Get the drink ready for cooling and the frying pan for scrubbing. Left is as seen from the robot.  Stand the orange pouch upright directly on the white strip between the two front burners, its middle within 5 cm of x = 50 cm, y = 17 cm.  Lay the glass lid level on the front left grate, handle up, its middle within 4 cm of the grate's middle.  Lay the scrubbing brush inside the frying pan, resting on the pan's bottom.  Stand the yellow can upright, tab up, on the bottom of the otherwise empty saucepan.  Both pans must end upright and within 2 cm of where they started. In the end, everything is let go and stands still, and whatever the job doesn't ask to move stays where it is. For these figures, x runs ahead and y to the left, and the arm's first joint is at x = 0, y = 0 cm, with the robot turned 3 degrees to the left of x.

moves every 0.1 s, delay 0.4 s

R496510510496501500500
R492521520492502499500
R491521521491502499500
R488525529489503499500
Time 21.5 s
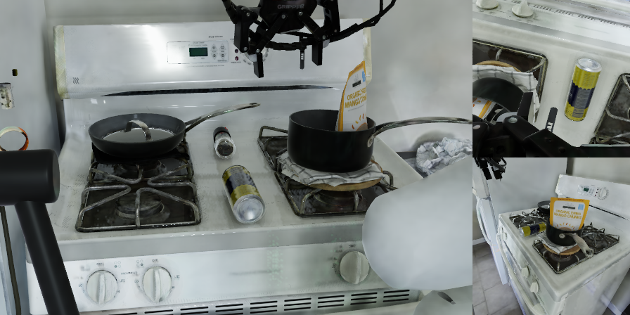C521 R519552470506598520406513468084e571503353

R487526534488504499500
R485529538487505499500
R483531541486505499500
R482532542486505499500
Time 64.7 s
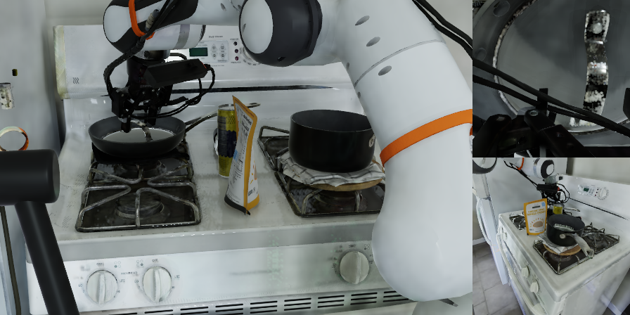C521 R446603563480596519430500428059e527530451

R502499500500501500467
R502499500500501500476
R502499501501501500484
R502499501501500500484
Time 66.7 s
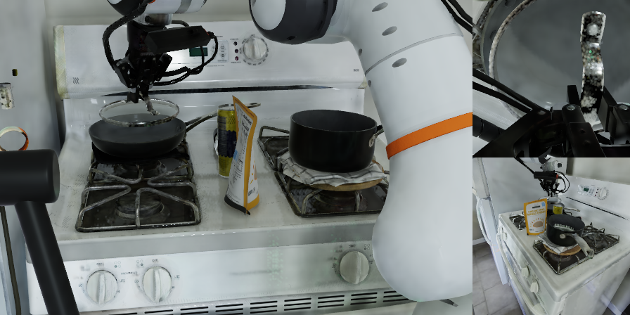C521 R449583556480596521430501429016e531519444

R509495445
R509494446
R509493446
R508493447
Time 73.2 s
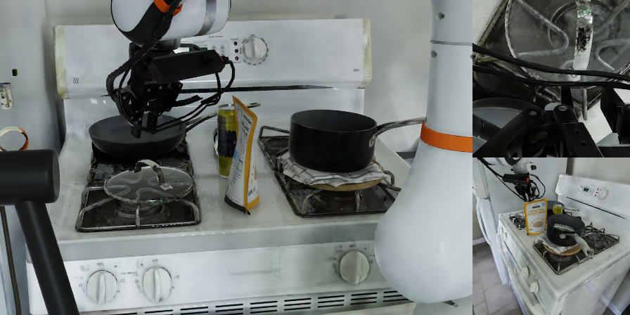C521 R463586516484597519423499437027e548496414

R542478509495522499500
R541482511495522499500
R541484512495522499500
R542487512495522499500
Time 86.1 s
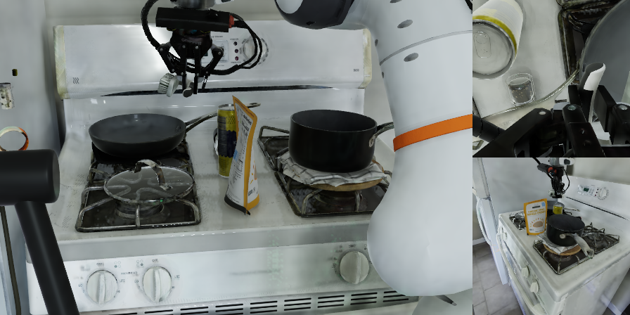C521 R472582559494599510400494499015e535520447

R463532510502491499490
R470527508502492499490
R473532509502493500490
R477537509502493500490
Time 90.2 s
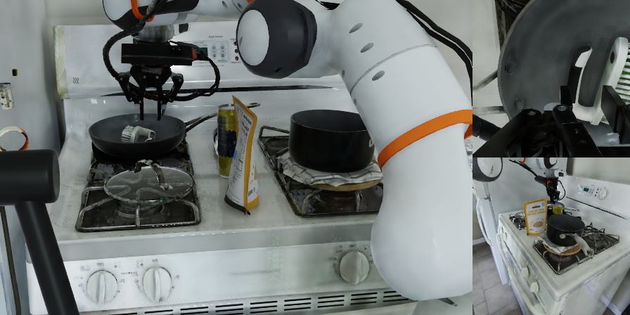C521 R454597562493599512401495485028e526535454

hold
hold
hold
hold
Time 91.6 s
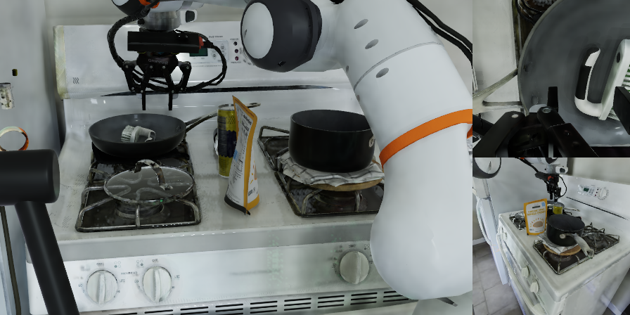C521 R462588560495599509401496486055e529529452

R539501477497499497500
R538504479497499497500
R537505481498500498500
R532503485499500499500
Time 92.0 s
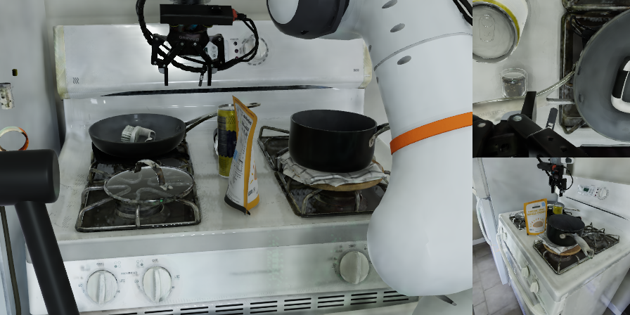C521 R477579556497600505401498486084e537519448

R527503487499499499500
R522503490
R518504492
R515504494
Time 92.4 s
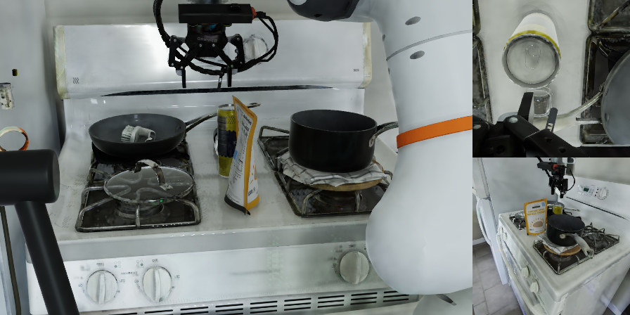C521 R487580552500600501401500486084e541514444

R513503495
R512503496
R511503496502500501500
R511503497
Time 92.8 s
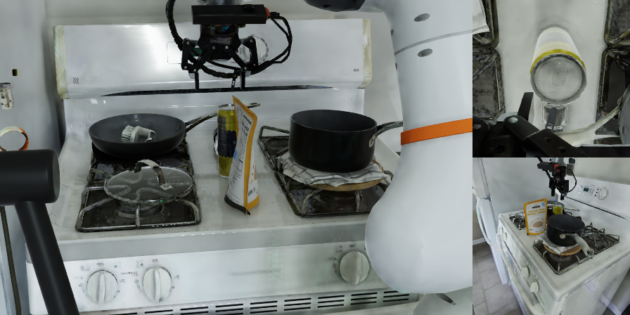C521 R492581549501600499401501486084e543511441

R510502498
R507501499
R505500500
R503499500
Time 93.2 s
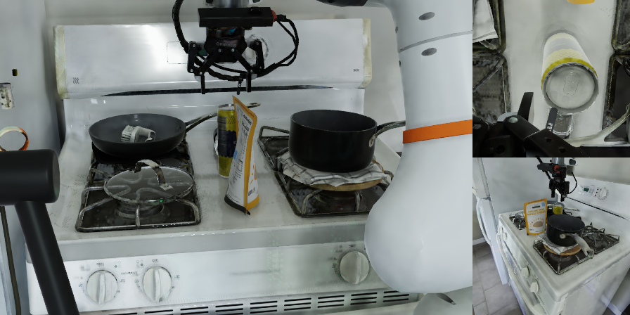C521 R495582548501600499401501486084e544510440

R502499500
R502499500
hold
hold
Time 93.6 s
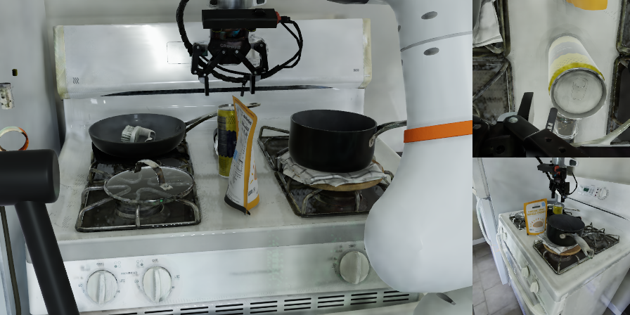C521 R496583548501600499401501486084e545509439

hold
hold
hold
hold
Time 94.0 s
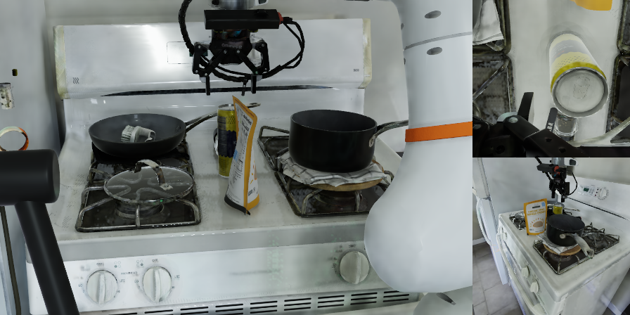C521 R497582547500600501401500486084e546508438

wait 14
R499513502
R500526502
R500534503
R501539501
R503532500
R504524498
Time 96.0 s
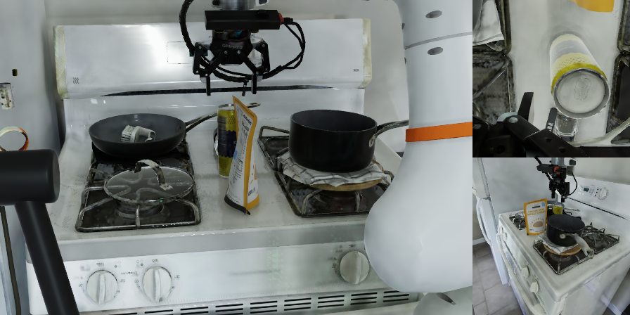C521 R497584548500600501401500486084e546508438

R504515497
R504509497
R503505497500500499460
R503503497500500499460
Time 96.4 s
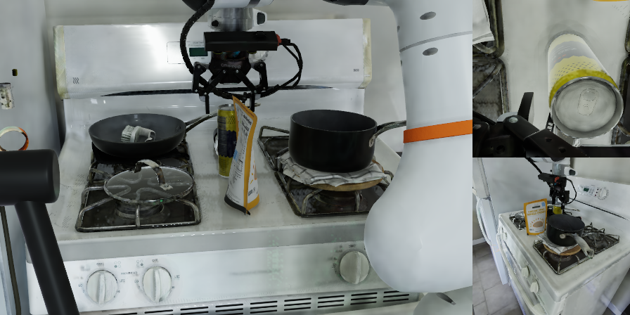C521 R496595549500600500401500486084e545510440

R503503497500500499460
R503503497500500499460
R503503497500500499460
R503502497500500499460
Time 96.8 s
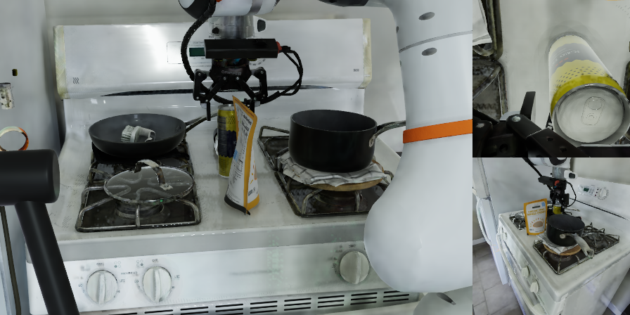C521 R496596549500600500401500486068e545510440

R503502497500500499460
R503502497500500499460
R503502497
R503502497
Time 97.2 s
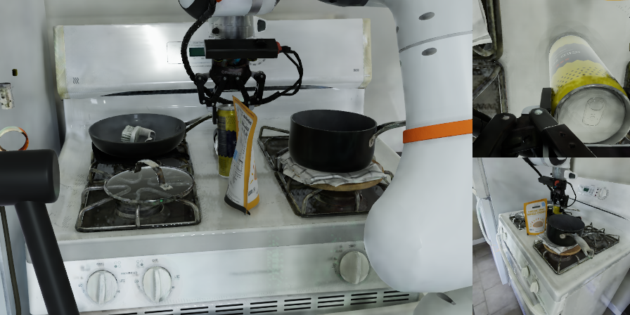C521 R496596549500600500401500486057e545510440

R503502497
R503502497
R503486497
R503470497
R502446497
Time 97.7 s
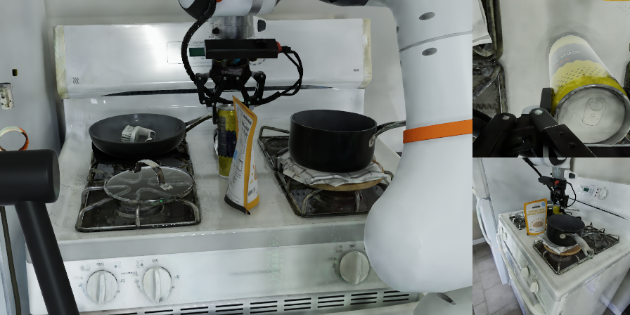C521 R496596549500600501401500486057e545510440

R502422499
R500428502
R503421502
R507420500
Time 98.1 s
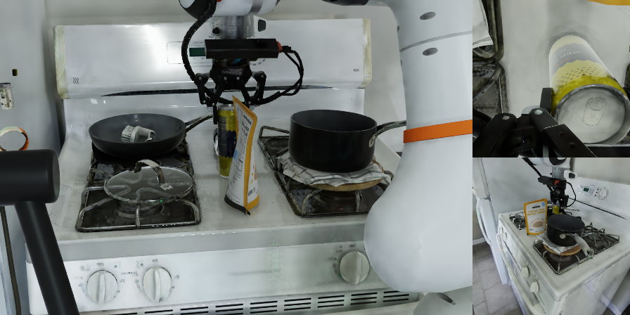C521 R497594548500600499401500486057e545509439

R521420496
R534419494
R544435491
R547450489
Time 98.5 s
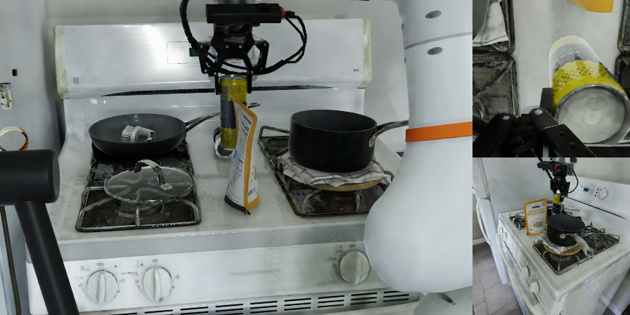C521 R498576547501600500401501486057e547507437

R546463487
R533475487
R533482484
R535486481
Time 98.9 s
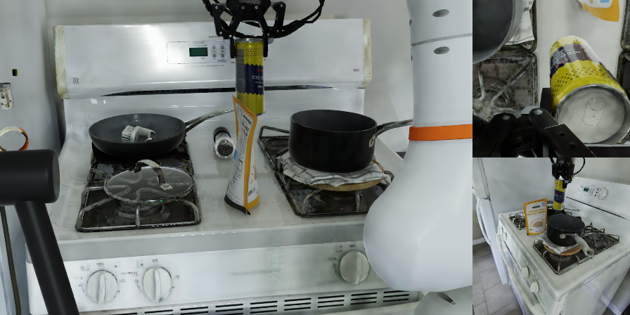C521 R509558545501600500401501486057e550504434

R540487480
R533486483
R533488484502499503490
R533492485503499503490
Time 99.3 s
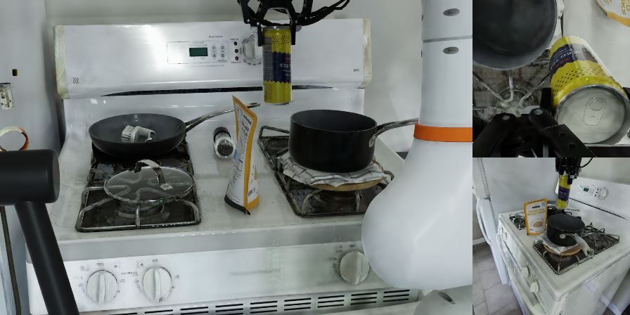C521 R521555542503600499401502486057e554501429

R536496485503499503490
R528495488502499503490
R523504490502499503490
R517514493503499503490
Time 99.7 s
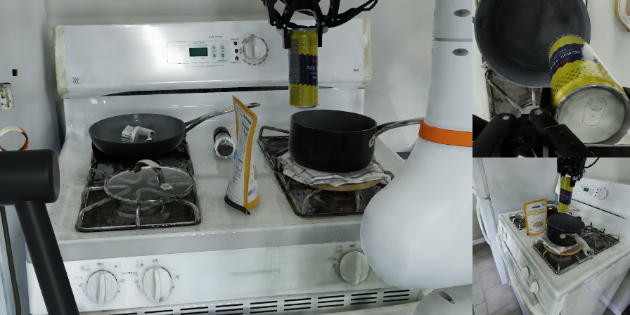C521 R533556538503600498401503486057e557498423

R516523495503499503490
R510517497503499503490
R505519499503499503490
R500521502503499503490
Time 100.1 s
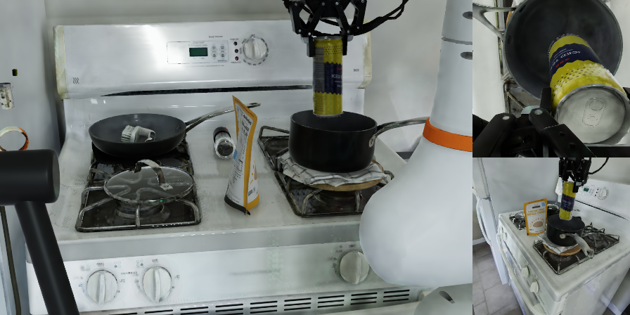C521 R543560534503600498401503486057e560496418

R496521504504499503490
R495521505503499503490
R495520506503499503490
R495512507503499503490
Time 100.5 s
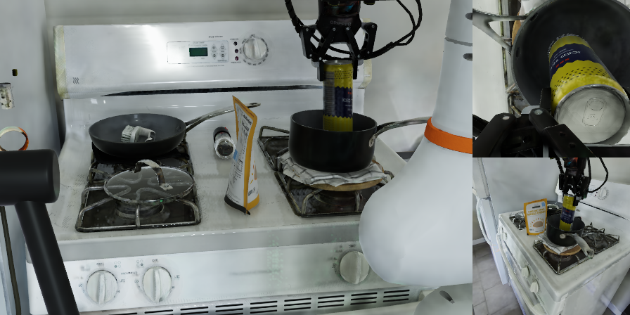C521 R547572533503600497401503486057e561496416

R495507509503500503490
R495507508502500503490
R495509507
R495509507
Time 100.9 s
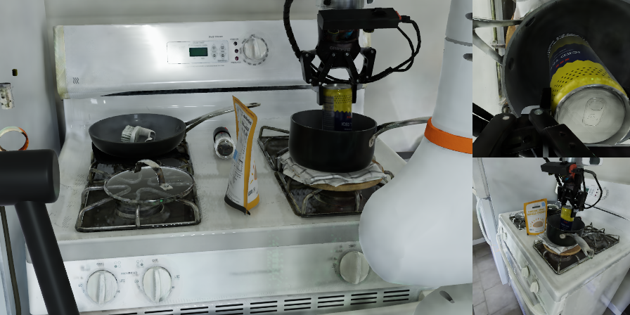C521 R547581533503600498401503485057e561495416

R495508507
R495508506501500502528
R495508506501500502528
R495508506500500502528
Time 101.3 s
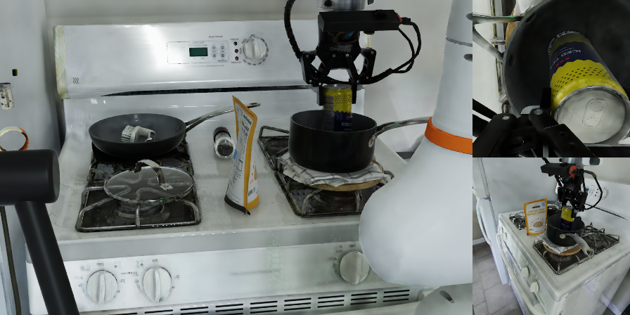C521 R547581533502600500401502485057e561495415

R495505507500500502521
R495497508501500502513
R496493508501500502505
R498491506
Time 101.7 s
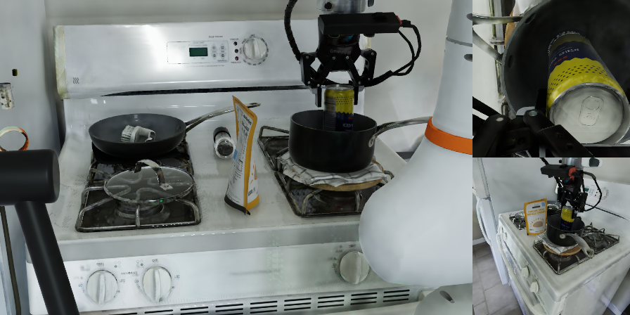C521 R547584533502600499401502485071e561495416

R499492505
R500495502
hold
R499501498
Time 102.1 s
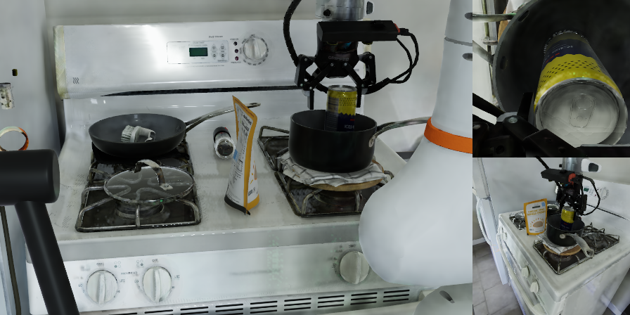C521 R546585534500600500401500486084e561496416

R499501498
R499501498
R500484499
R500468499
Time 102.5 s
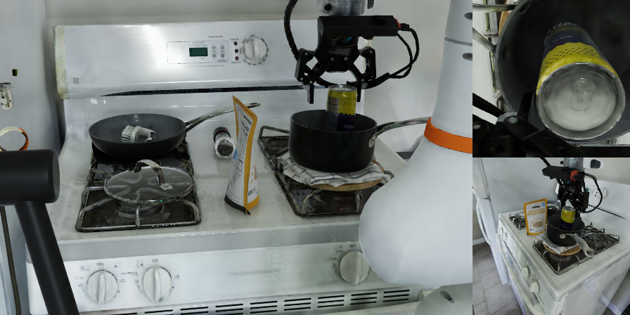C521 R546583535500600501401500486084e561496417

R500454500
R500446500
R500451498
R501459497
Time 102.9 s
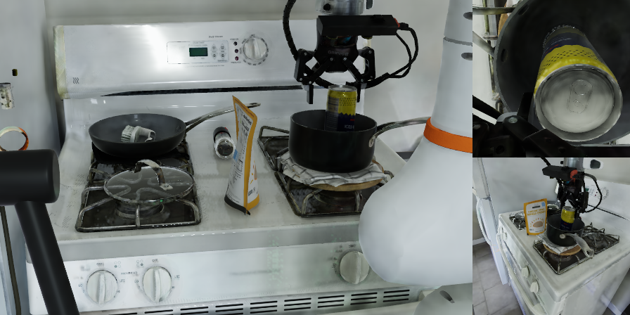C521 R546581535500600499401500485084e561496417

R501475497
R501488497
R501496497
R501499497
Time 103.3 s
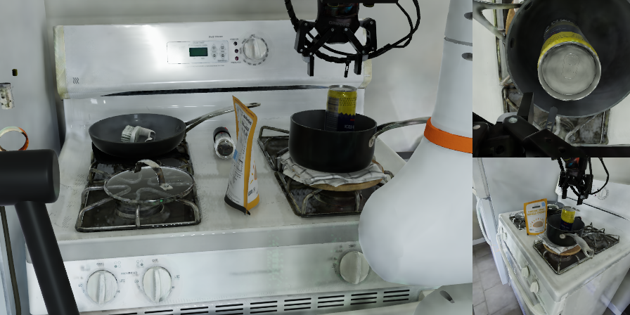C521 R546567535500600500401500485084e561496417

R501499497
R501499497
R501499497
R501499497
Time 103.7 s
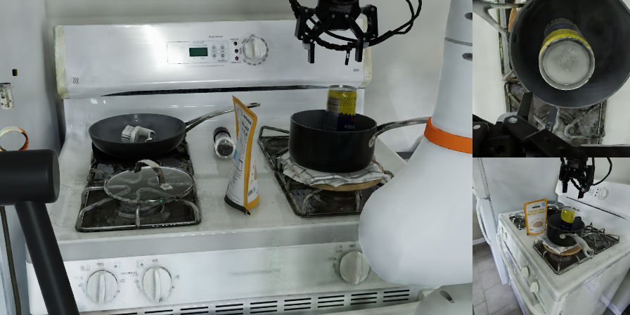C521 R546564535500600500401500486084e561496416

R501499497
R501499497
R500500497
R500500497
R500501497
R500502498
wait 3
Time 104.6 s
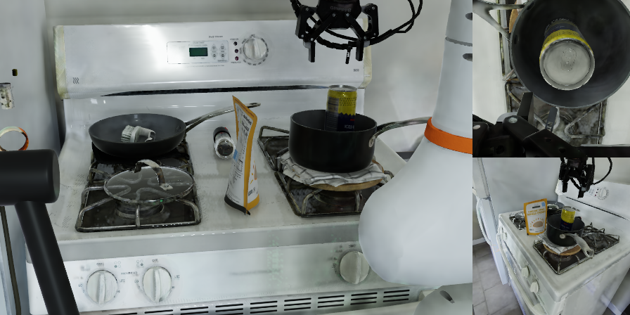C521 R546563535500600500401500485084e561495416

hold
hold
hold
hold
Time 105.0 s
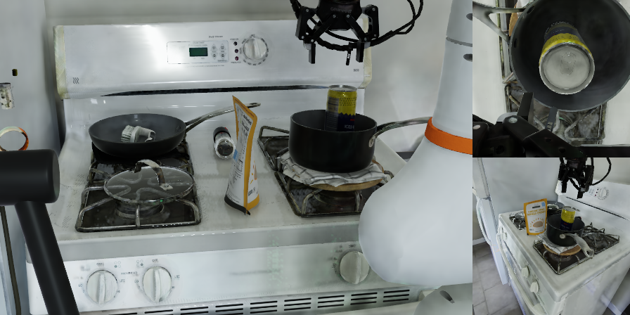C521 R546564534500600500401500485084e561495415

hold
hold
hold
hold
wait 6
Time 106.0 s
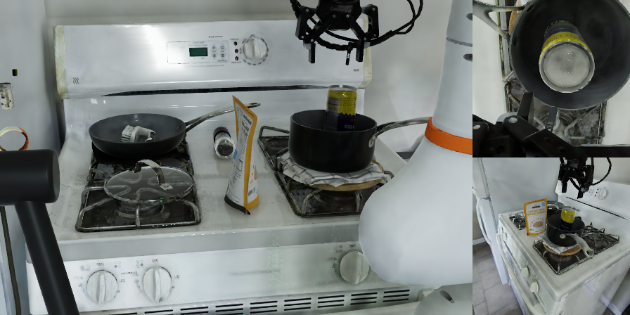C521 R546564535500600500401500485084e561495415

hold
hold
hold
hold
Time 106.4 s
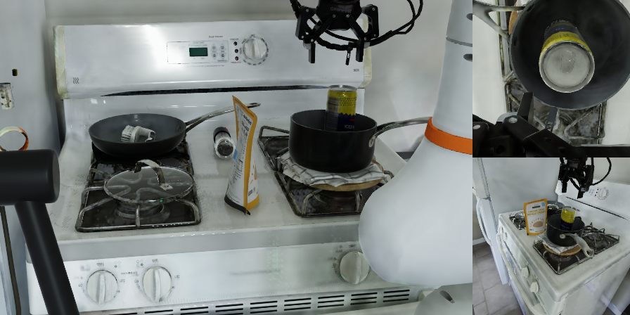C521 R546564535500600500401500485084e561495415

hold
hold
hold
hold
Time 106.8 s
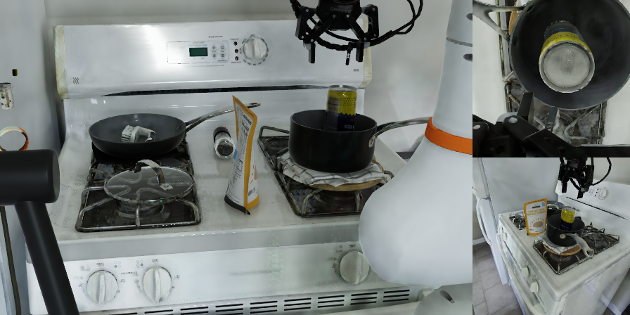C521 R546564535500600500401500486084e561495415

done
